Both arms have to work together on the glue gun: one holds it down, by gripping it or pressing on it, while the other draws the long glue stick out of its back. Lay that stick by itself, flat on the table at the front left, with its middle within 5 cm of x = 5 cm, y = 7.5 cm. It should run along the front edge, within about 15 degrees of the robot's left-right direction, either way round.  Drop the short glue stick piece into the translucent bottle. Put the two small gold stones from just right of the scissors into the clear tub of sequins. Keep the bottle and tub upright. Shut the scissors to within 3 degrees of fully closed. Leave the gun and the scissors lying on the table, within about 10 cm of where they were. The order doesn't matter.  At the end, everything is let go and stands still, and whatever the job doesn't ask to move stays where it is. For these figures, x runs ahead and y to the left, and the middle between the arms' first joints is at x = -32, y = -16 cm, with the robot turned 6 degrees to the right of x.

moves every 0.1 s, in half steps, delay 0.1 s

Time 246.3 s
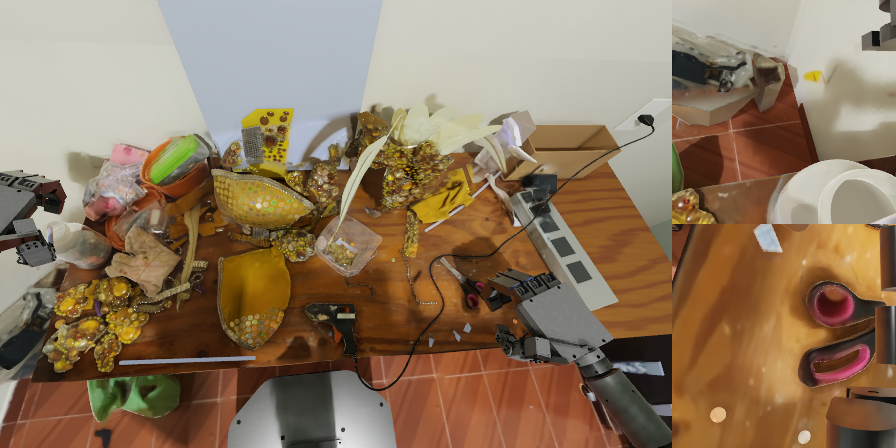C563 R600646275484599502485499401025e604623161 L381633304484597482454509588087e405623196

L499500504
L499500504
L499500504
L499498504
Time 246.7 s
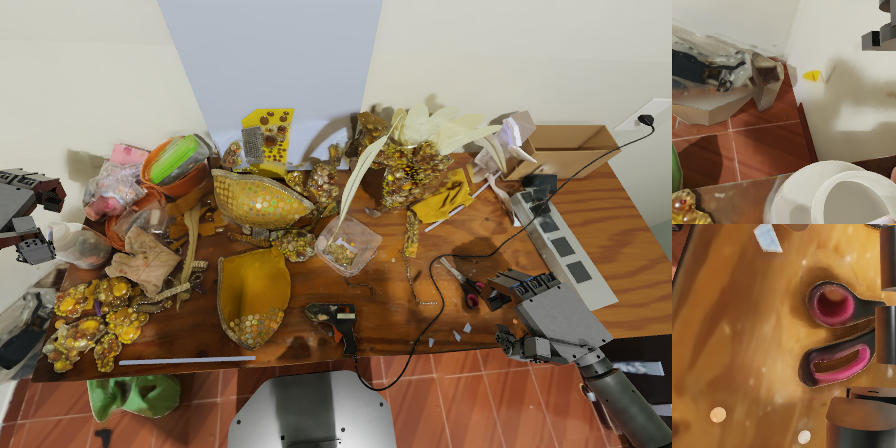C563 R600646275484599502485499401025e604623161 L381633305484597482454509588087e405623196

L500498502
hold
hold
L500502502
L497502503
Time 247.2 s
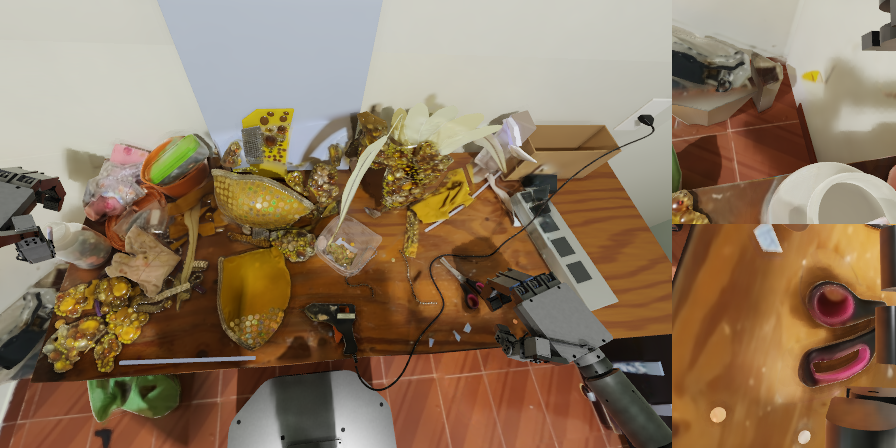C563 R600646275484599502485499401025e604623161 L380633305484597482454509588087e405622197

hold
hold
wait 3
L500500502
L499500504
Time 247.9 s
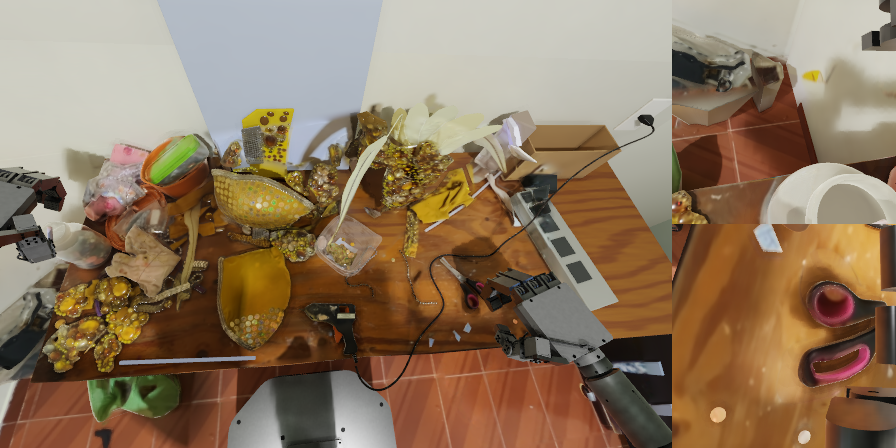C563 R600646275484599502485499401025e604623161 L380633305484597482454509588087e405622197

hold
hold
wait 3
L499500504
L499500504
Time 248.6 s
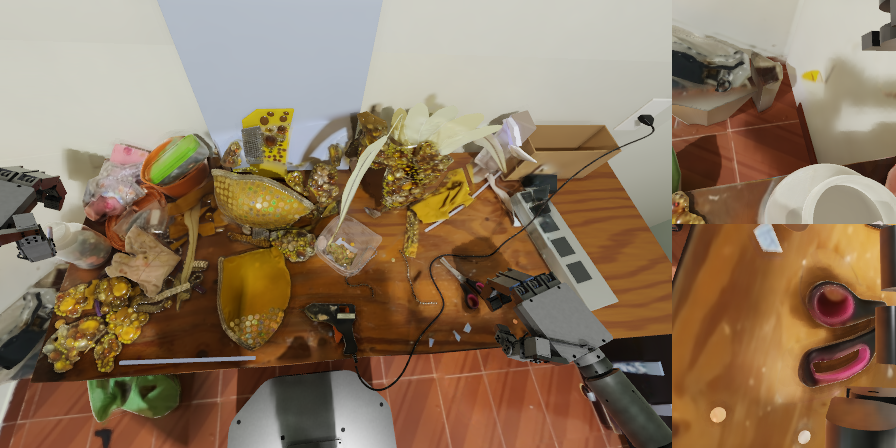C563 R600646275484599502485499401025e604623161 L380633306485597482454509588088e405622197

hold
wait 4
L500500502
L499500506
hold
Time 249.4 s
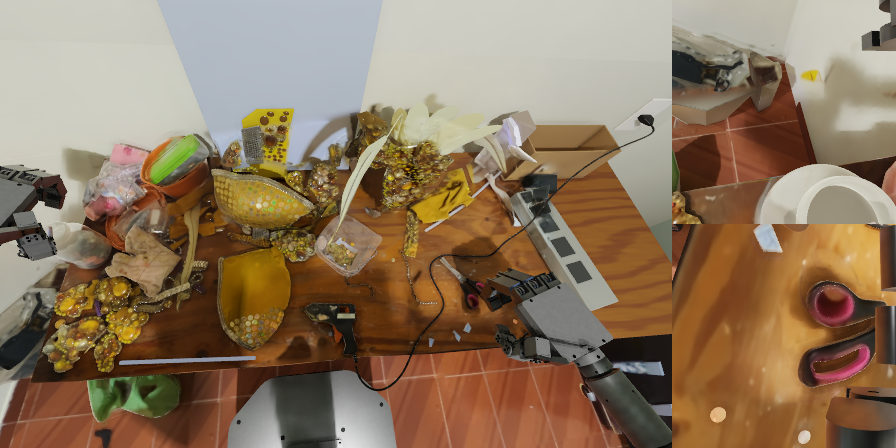C563 R600646275484599502485499401025e604623161 L380633307485597482454509588088e405622198

hold
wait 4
L499500504
hold
hold
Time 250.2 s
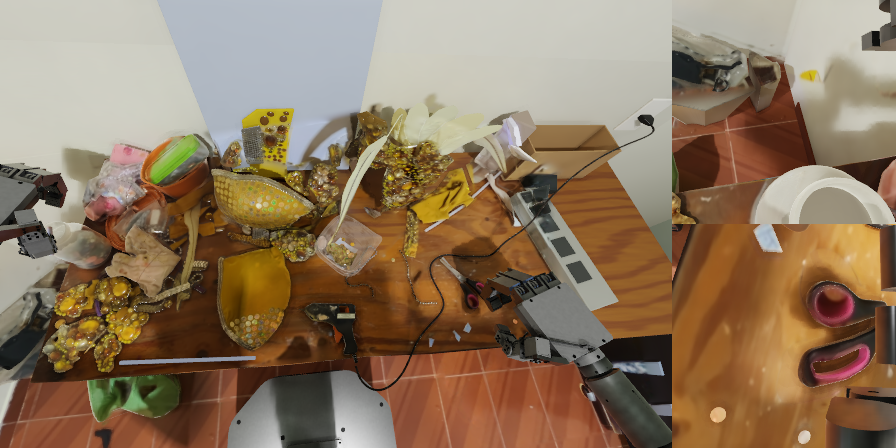C563 R600646275484599502485499401025e604623161 L380633308485597482454509588088e405622198

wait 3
L502500492
L503502486
L503502484
L505502487
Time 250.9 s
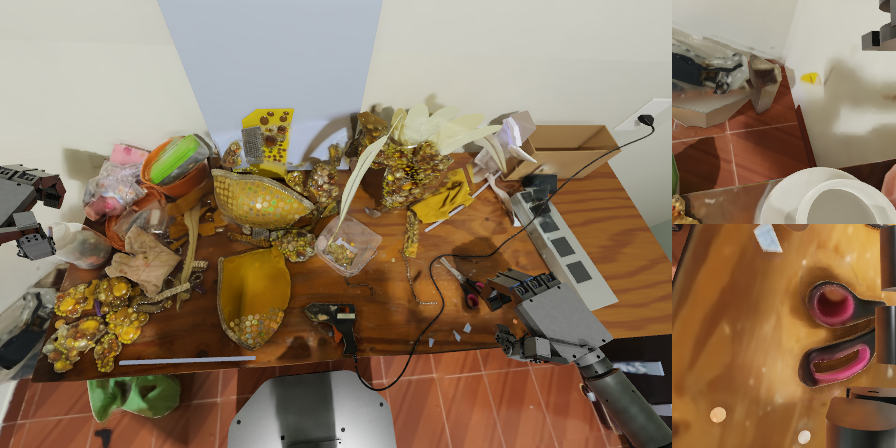C563 R600646275484599502485499401025e604623161 L380633306484597482454509588088e405622197

L505502489
L504502491
L503506495
L500508498
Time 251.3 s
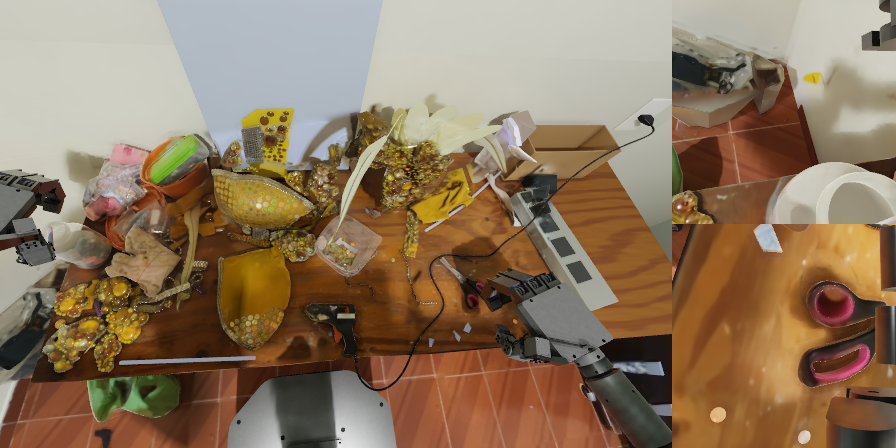C563 R600646275484599502485499401025e604623161 L381633304484597482454509588088e405623195

L500508498
L500508498
L502508500
L500506500
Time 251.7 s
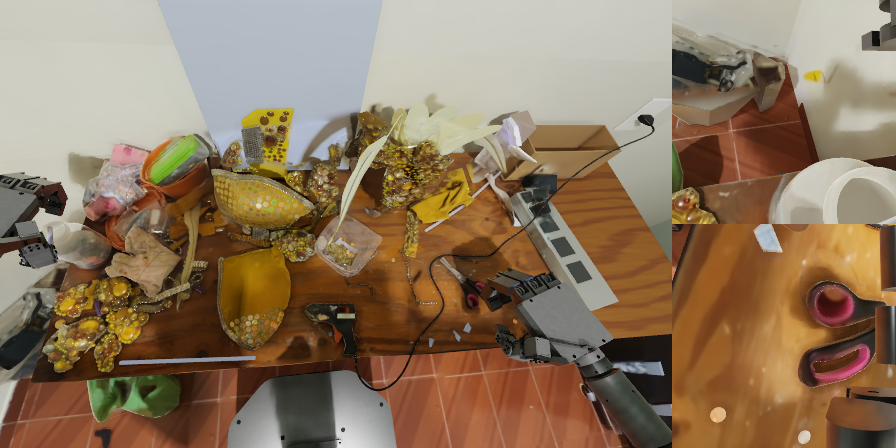C563 R600646275484599502485499401025e604623161 L381635304484597482454509588088e405623194

L500504500
L500504500
L500504500
L500506500
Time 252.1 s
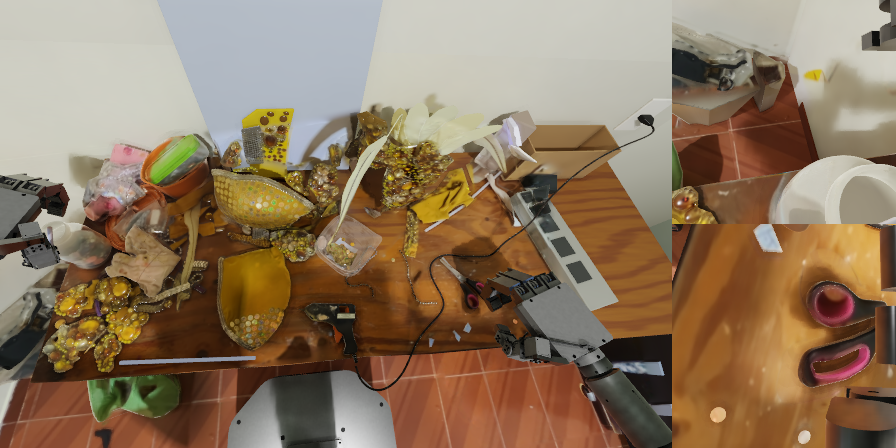C563 R600646275484599502485499401025e604623161 L381636304484597482454509588088e405624194

L502504500
L502502500
L499500504
L497500503
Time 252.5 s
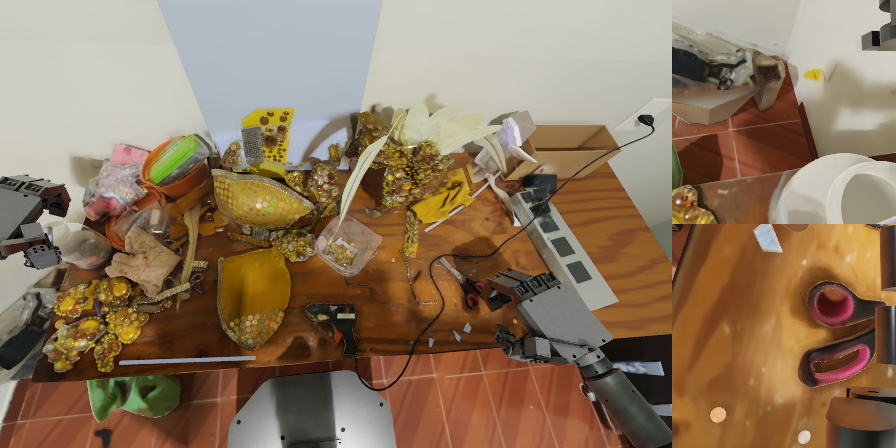C563 R600646275484599502485499401025e604623161 L381637304484597482454509588088e405624194

L497500503
L499500506
L499500504
hold
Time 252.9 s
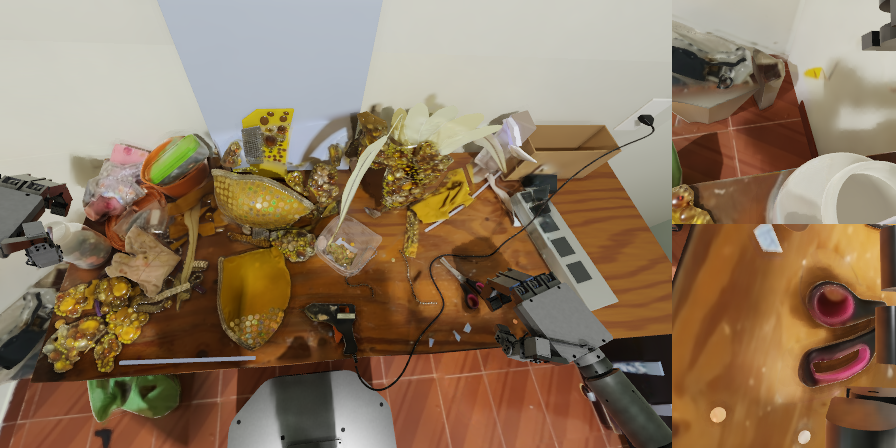C563 R600646275484599502485499401025e604623161 L381637304484597482454509588088e405623195

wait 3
L499500504
L499500506
L499498504
hold
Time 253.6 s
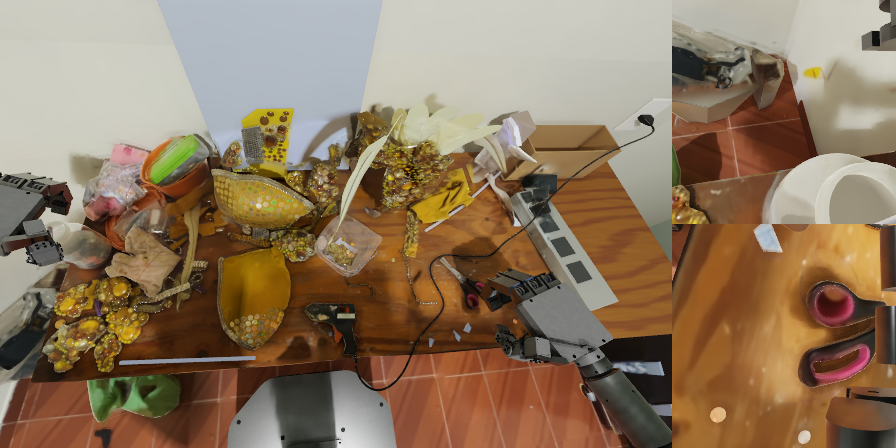C563 R600646275484599502485499401025e604623161 L381637305485597482454509588088e405623195

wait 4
L500500502
L499500504
L499500504
hold
hold
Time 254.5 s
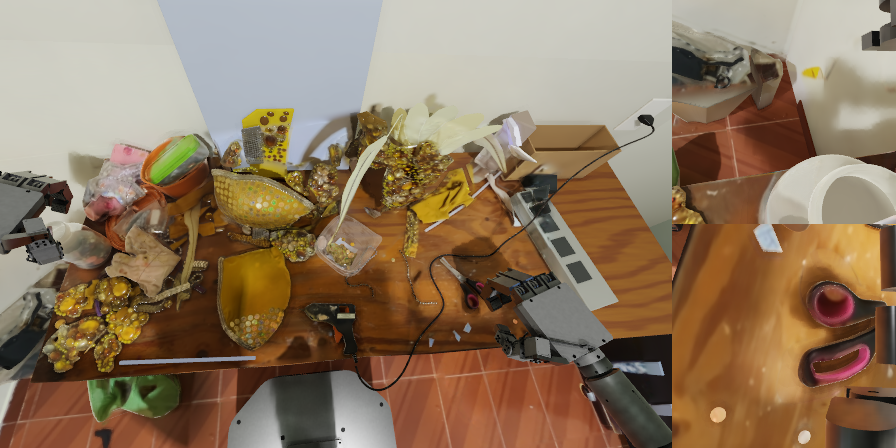C563 R600646275484599502485499401025e604623161 L381637306485597482454509588088e405623196

hold
hold
L498500502
L497500503
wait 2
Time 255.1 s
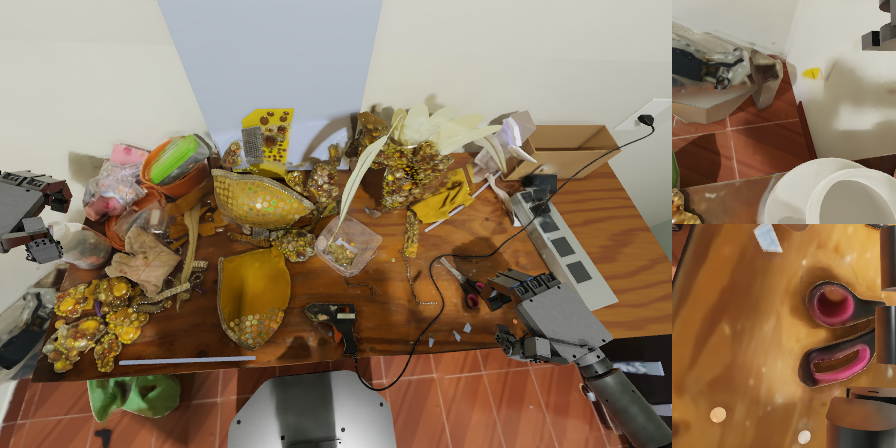C563 R600646275484599502485499401025e604623161 L380637306485597482454509588088e405623196

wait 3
L500502502
L499500504
hold
hold
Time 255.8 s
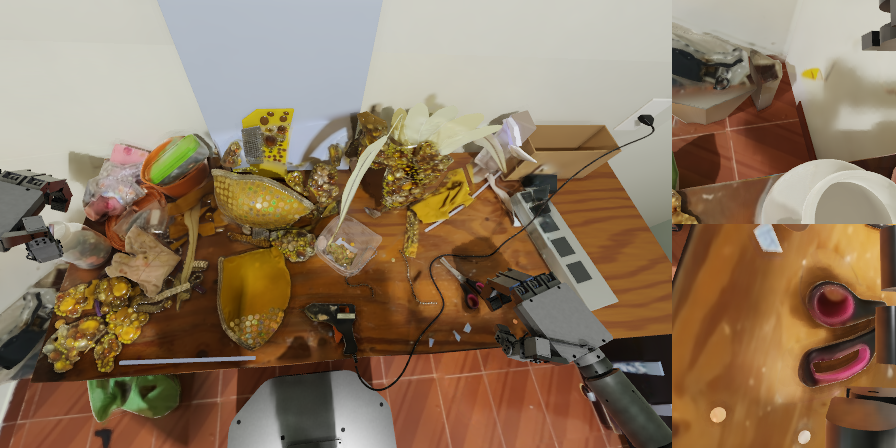C563 R600646275484599502485499401025e604623161 L380636307485597482454509588088e405622196

hold
hold
hold
L500502502
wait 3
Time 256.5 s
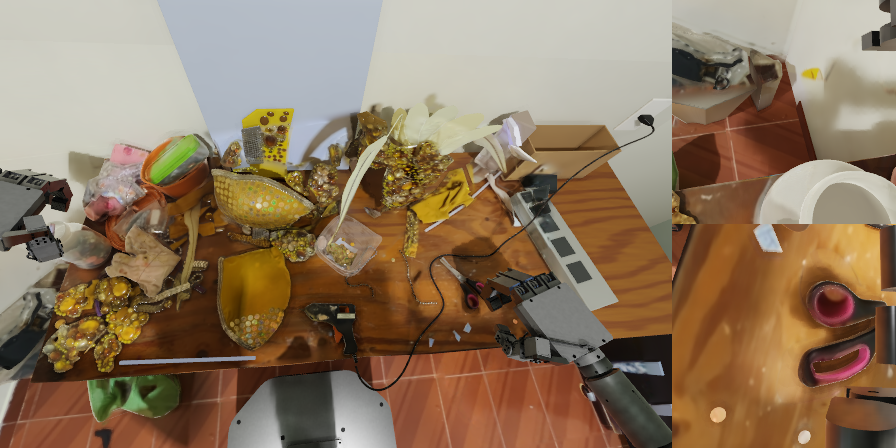C563 R600646275484599502485499401025e604623161 L380637307485597482454509588088e405622197

hold
L500496502
L499494504
L500496502
hold
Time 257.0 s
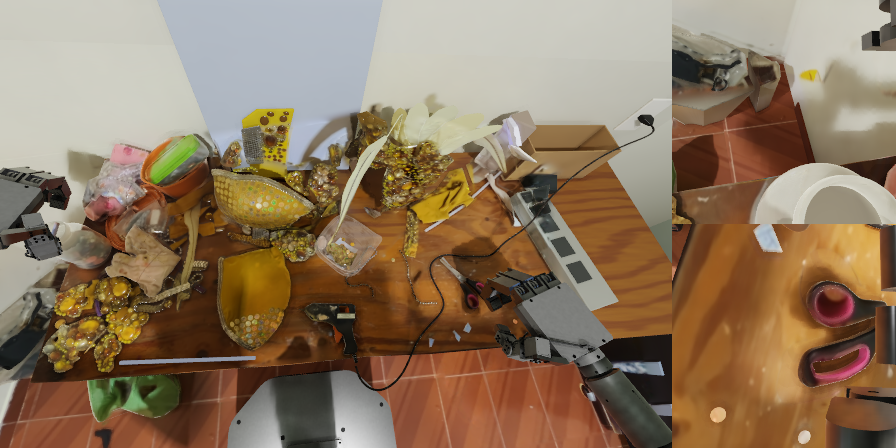C563 R600646275484599502485499401025e604623161 L380636308484597482454509588088e405622197

hold
hold
L500496502
L499492504
L500494502
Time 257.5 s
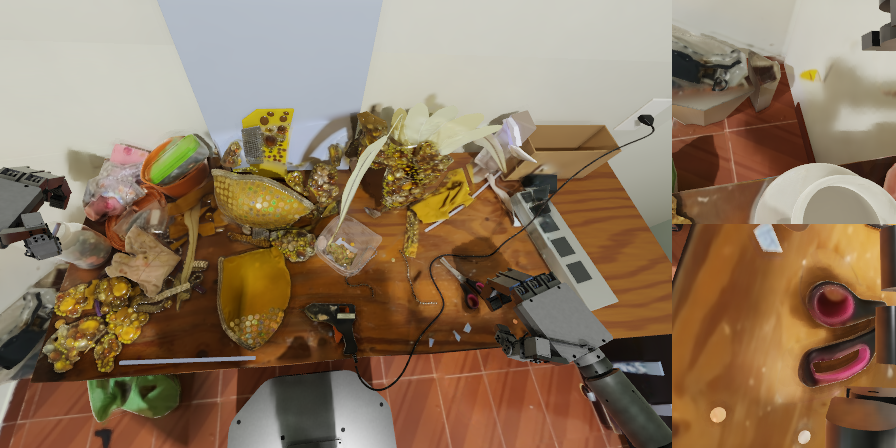C563 R600646275484599502485499401025e604623161 L380635308484597482454509588088e405622198

hold
hold
hold
L500494502
L499488506
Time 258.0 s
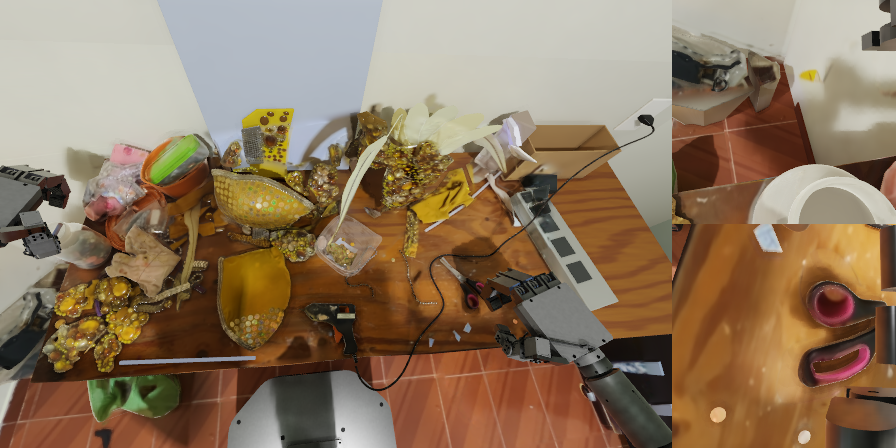C563 R600646275484599502485499401025e604623161 L380635308484597482454509588088e405622198

L497492503
hold
hold
hold
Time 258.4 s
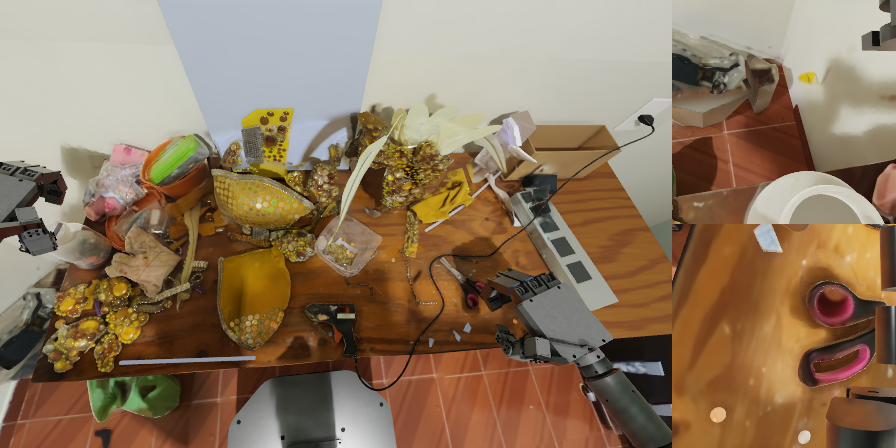C563 R600646275484599502485499401025e604623161 L379633309484597482454509588088e404621199

L499494504
L498488508
L499490506
hold
hold
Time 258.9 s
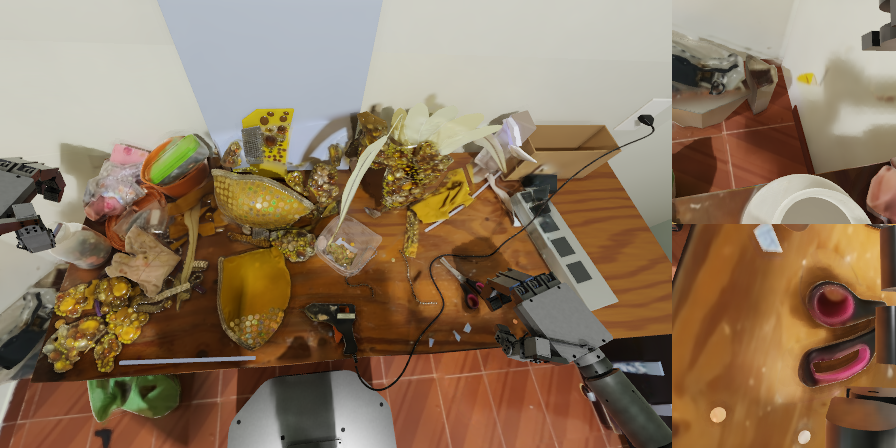C563 R600646275484599502485499401025e604623161 L379632309484597482454509588088e404620200

hold
L502496492
L505492487
L510486492
L515482499
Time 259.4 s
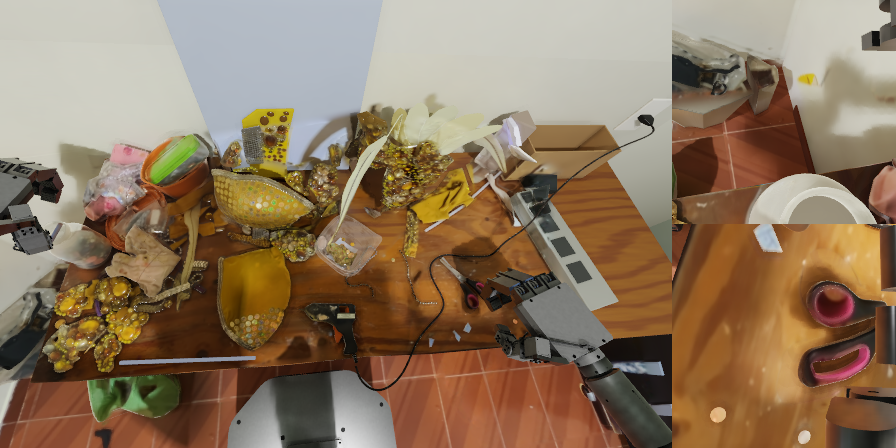C563 R600646275484599502485499401025e604623161 L380630308484597482454509588088e405620200

L518478504
L518476504
L516476503
L516476503
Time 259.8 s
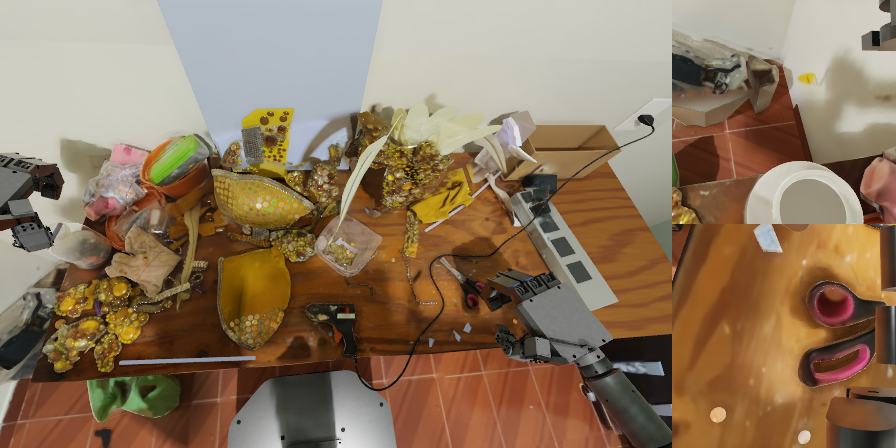C563 R600646275484599502485499401025e604623161 L383626308484597482454509588088e407620203

L514482503
L508492502
hold
hold
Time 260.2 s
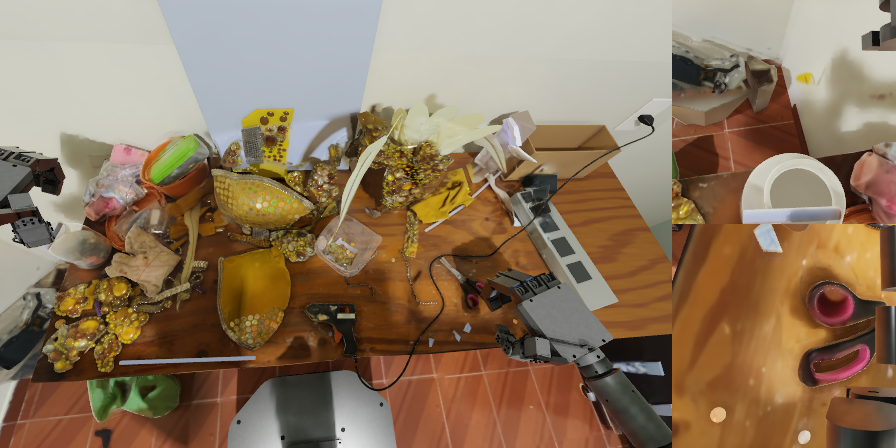C563 R600646275484599502485499401025e604623161 L385623309484597482454509588088e406619204

hold
L497502497500514498500
L493502494500528498500
L489502494498532498500
L491504494499532496500
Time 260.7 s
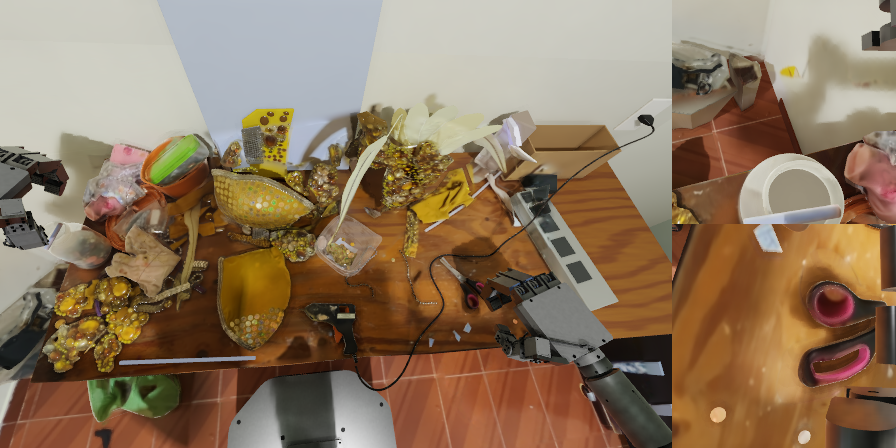C563 R600646275484599502485499401025e604623161 L384624308483597484469510594088e398618203

L491504494501534496500
L492502492501534496500
L493502492499532496500
L493502492499532496500
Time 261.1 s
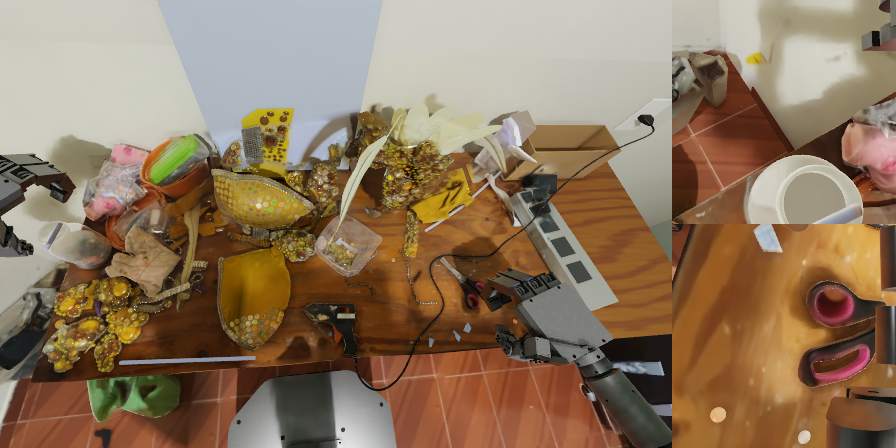C563 R600646275484599502485499401025e604623161 L382625306481598488493511599088e387614203

L493502492499532496500
L493502494499532496500
L493502494499534496500
L491500494501534496500
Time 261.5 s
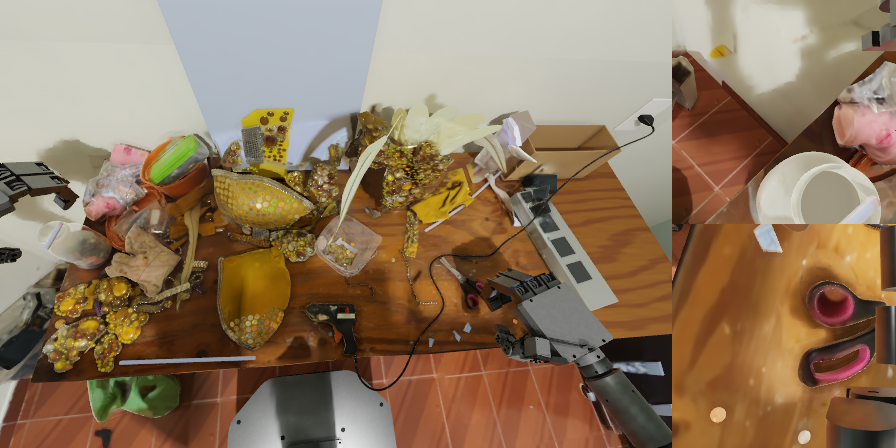C563 R600646275484599502485499401025e604623161 L381626305481598491515512598088e381608206

L495498497501518496500
L497498495499516496500
L495502495500524498500
L497498497500520498500
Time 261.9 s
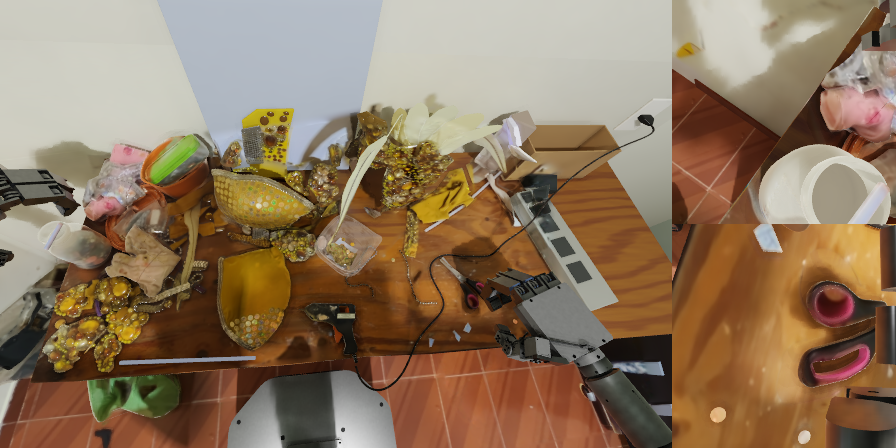C563 R600646275484599502485499401025e604623161 L380627304482598495534511593088e377600211

L498500498498508498500
L498504500
L500506500
L500506500
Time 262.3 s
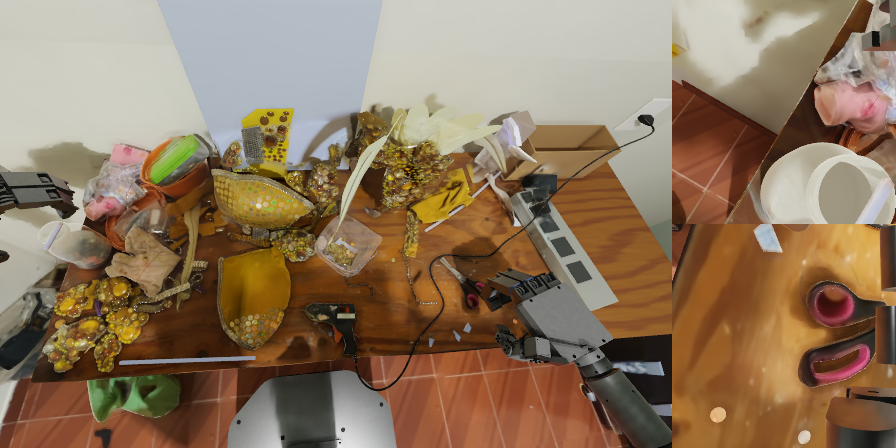C563 R600646275484599502485499401025e604623161 L379627304483598495538511592088e375596213

L500506500
L500506500
L498506500
L498504500
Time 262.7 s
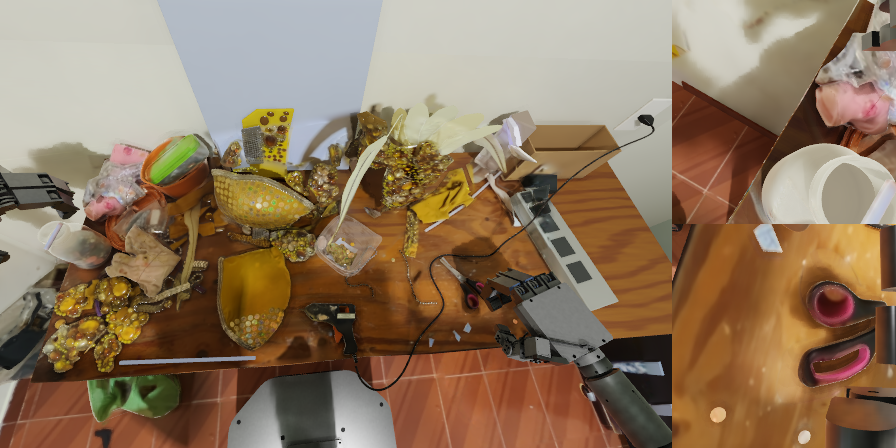C563 R600646275484599502485499401025e604623161 L379628304483598496538511592088e375596213

L500504500
L500506502
L500506502
L498504500
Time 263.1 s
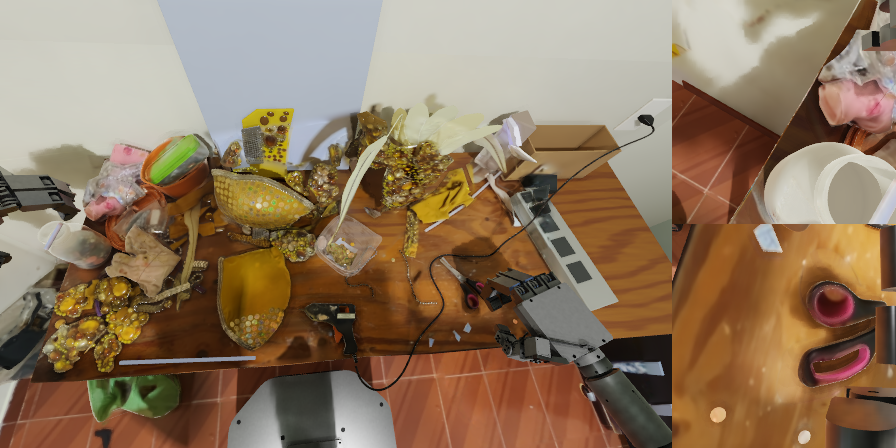C563 R600646275484599502485499401025e604623161 L379630303483598495538511592088e375596213

L498504500
L500504500
L500504500
hold
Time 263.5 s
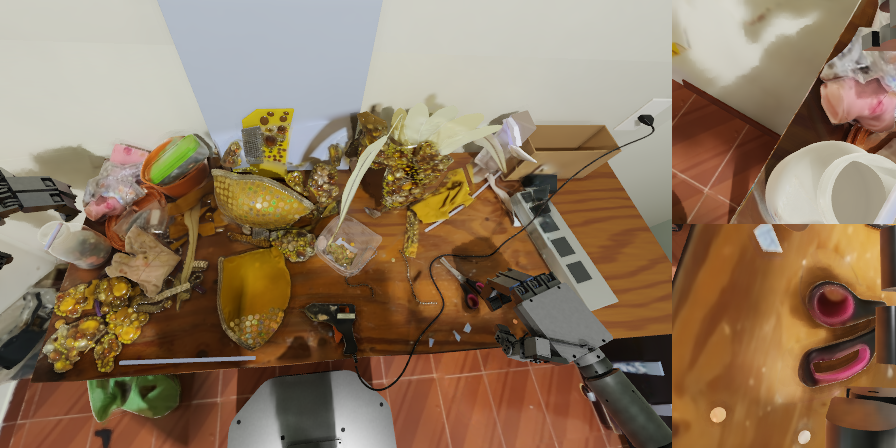C563 R600646275484599502485499401025e604623161 L379630304483598495538511592088e375596213

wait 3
L500502500
L500506500
L500506500
L500506500
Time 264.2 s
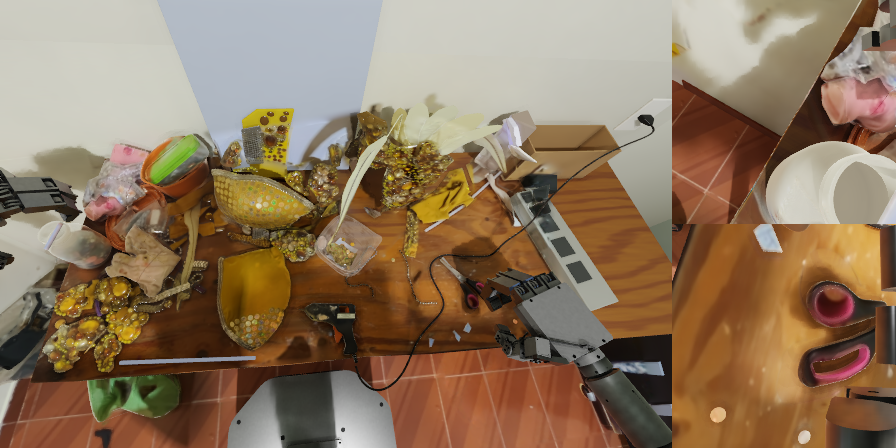C563 R600646275484599502485499401025e604623161 L378631304483598496538511592088e375596213

L500504500
L500504500
L498506500
L498504500
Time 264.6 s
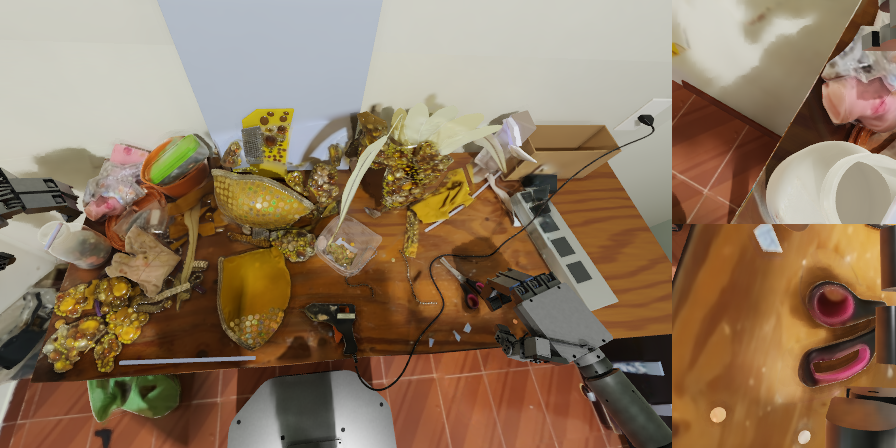C563 R600646275484599502485499401025e604623161 L378632304483598496538511592088e375596214

L498502500
L496500501
L496500501
L496500499
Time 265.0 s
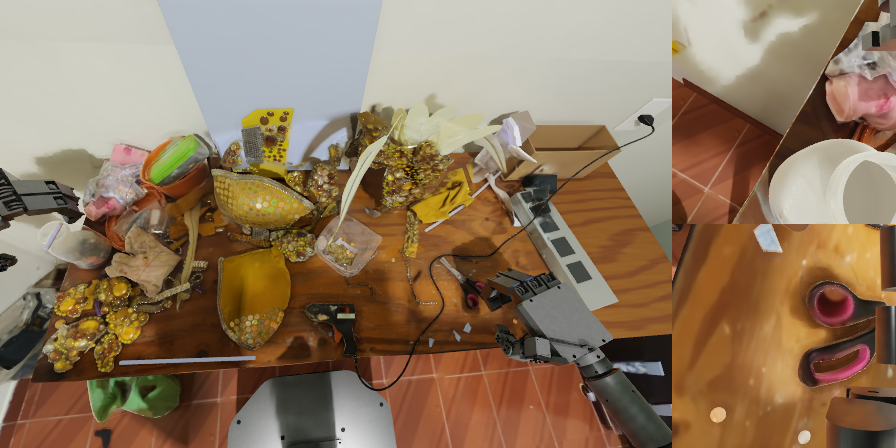C563 R600646275484599502485499401025e604623161 L378632304483598495538511592088e375596214

L496500499
hold
hold
hold
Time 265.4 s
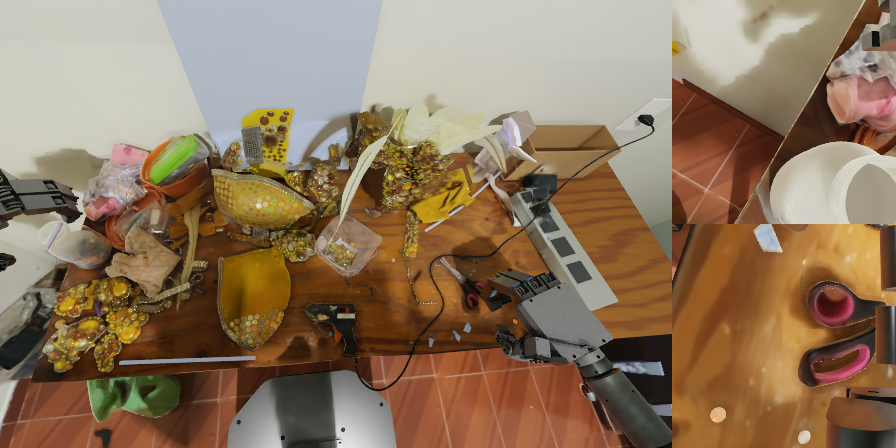C563 R600646275484599502485499401025e604623161 L378632304483598495538511592088e375595214

hold
L498502500
L496502499
L495500497
L495500497
L497502497
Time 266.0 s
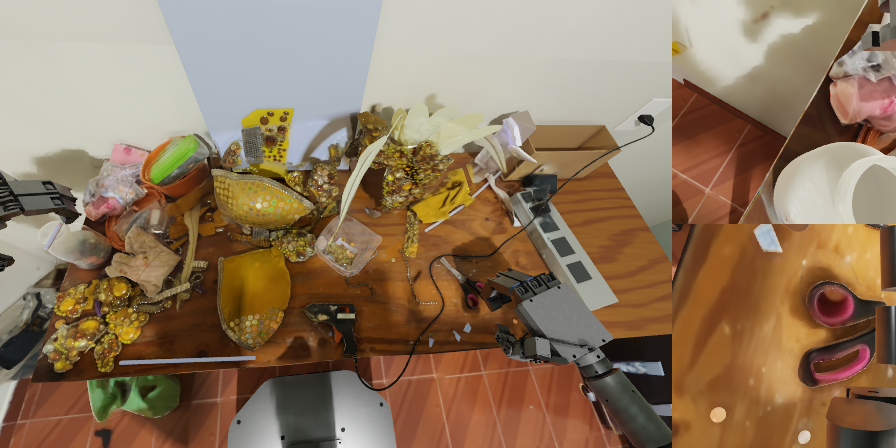C563 R600646275484599502485499401025e604623161 L377633303483598495538511592088e375595214

hold
L496500499
L494500499
L494500499
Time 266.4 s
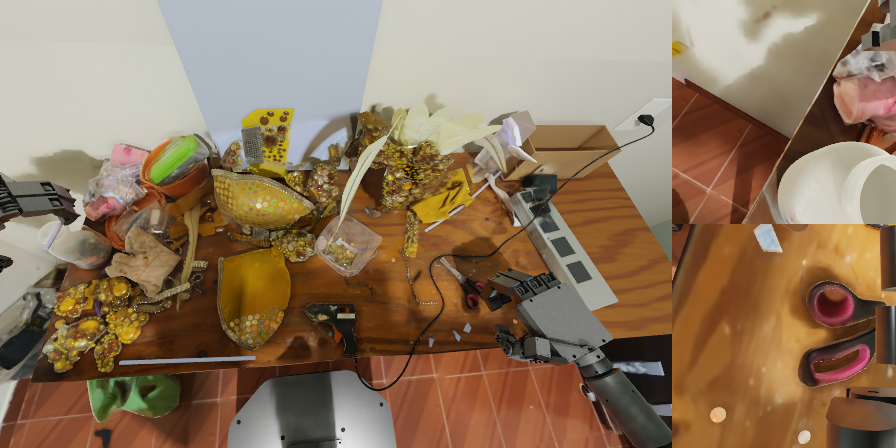C563 R600646275484599502485499401025e604623161 L376633303483598495538511592088e375595214

hold
hold
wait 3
L496500501
L496498501
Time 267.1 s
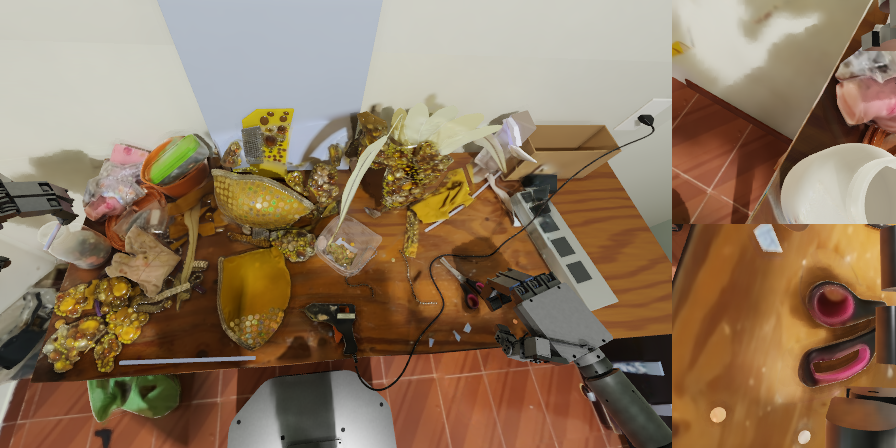C563 R600646275484599502485499401025e604623161 L375633303483598495538511592088e374594214

hold
hold
hold
hold
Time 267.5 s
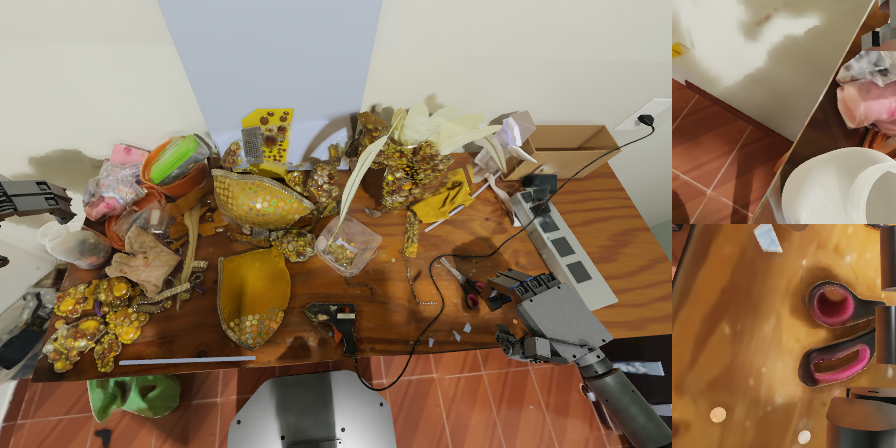C563 R600646275484599502485499401025e604623161 L375633303483598495538511592088e374594214

hold
hold
L502488498
L506476499
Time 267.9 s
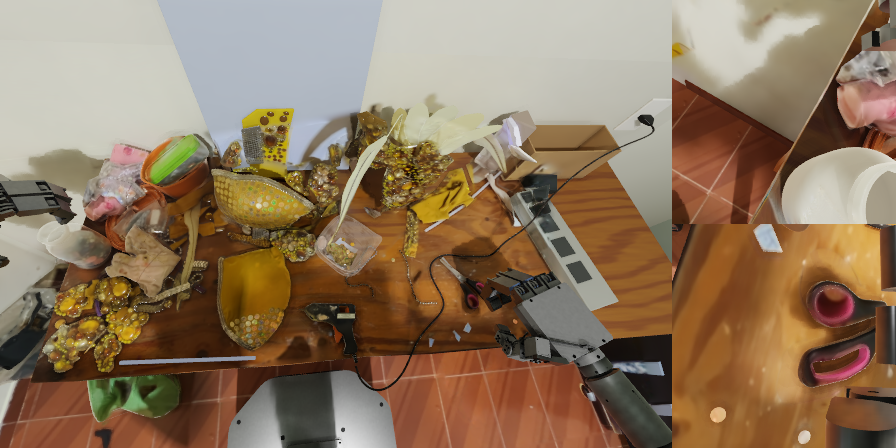C563 R600646275484599502485499401025e604623161 L375632303483598495538511592088e374594214

L504480501
L508482500
L515480499
L518478502
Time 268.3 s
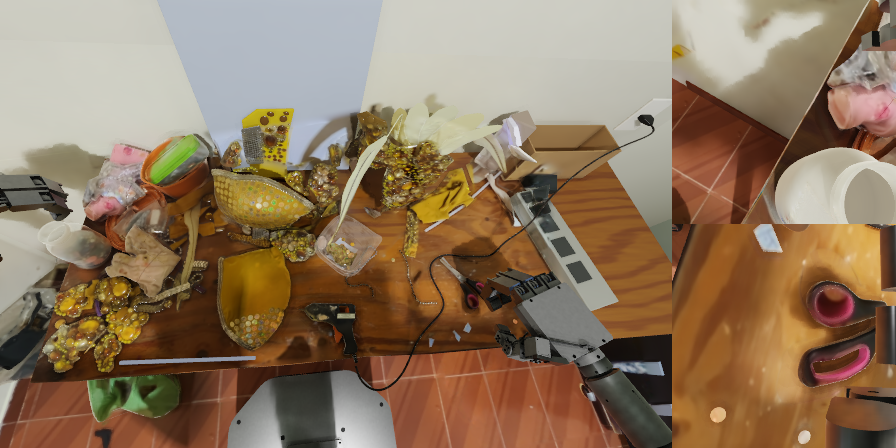C563 R600646275484599502485499401025e604623161 L377627303483598495538511592088e374595214

L518480502
L516478501
L516478500
L513484499
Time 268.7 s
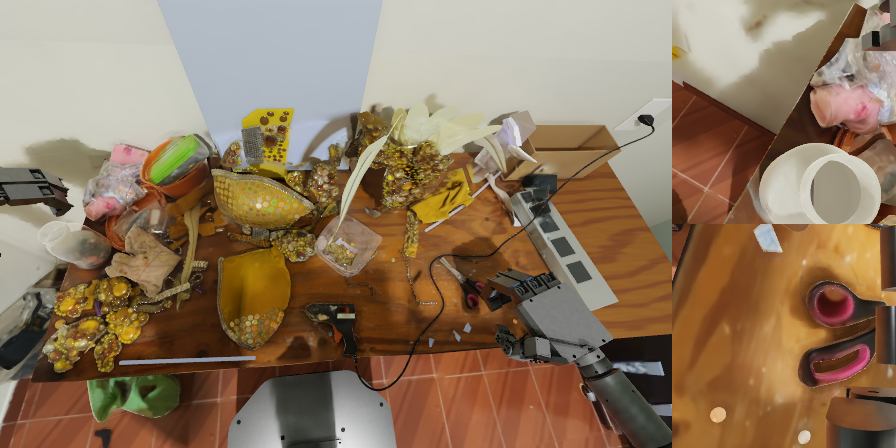C563 R600646275484599502485499401025e604623161 L381622303483598495538511592088e375596213

L515492507
L517494516
L519494516
L517492514
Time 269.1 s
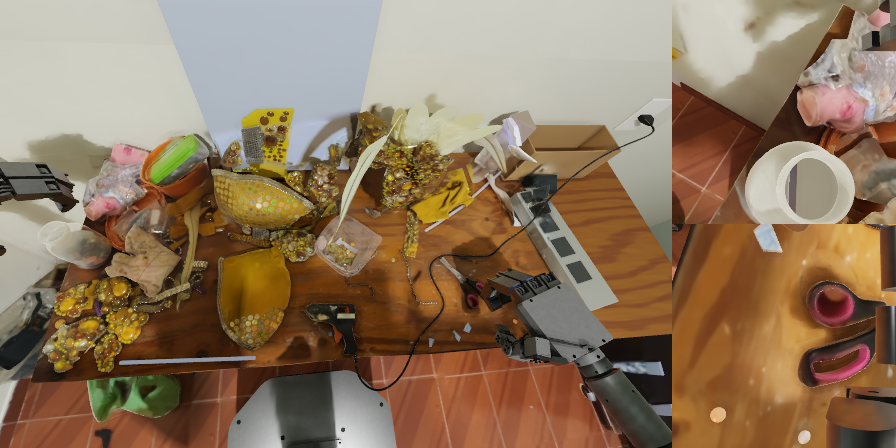C563 R600646275484599502485499401025e604623161 L384621305483598495538511592088e376596214

L515494514
L513494513
L510496508
L510496508
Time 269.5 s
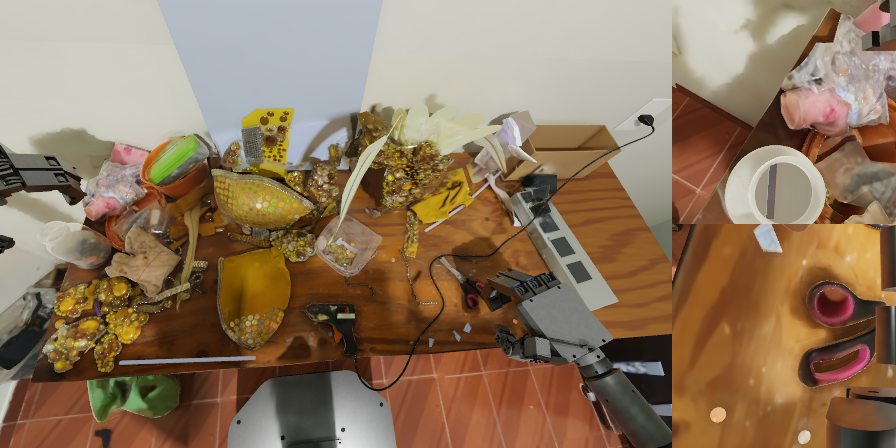C563 R600646275484599502485499401025e604623161 L387620307482598495538511592088e378595216

L510496508
L510496508
L508498508
L507498506
